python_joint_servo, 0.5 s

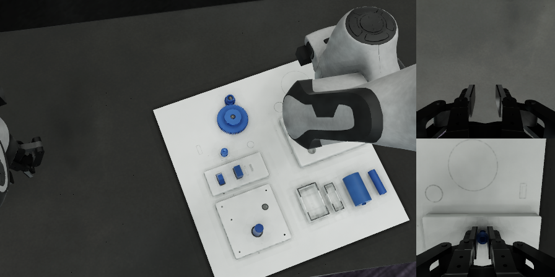R joints -4 18 2 -139 -1 157 -56, 493 -260 43, 0 0 -100, 18 -98 0, 12. L joints 14 -10 -9 -148 -2 139 -48, 430 290 181, 0 0 -100, 18 -98 0, 26. Camera 157 26 1007, 31 -6 -95, -18 -98 0
right.servo_j([-0.067, 0.322, 0.036, -2.422, -0.022, 2.745, -0.972])
right.gripper.move(0.012)
left.servo_j([0.249, -0.172, -0.159, -2.588, -0.040, 2.418, -0.841])
left.gripper.move(0.026)

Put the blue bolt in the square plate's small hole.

right.servo_j([-0.068, 0.290, 0.037, -2.432, -0.018, 2.722, -0.972])
right.gripper.move(0.000)
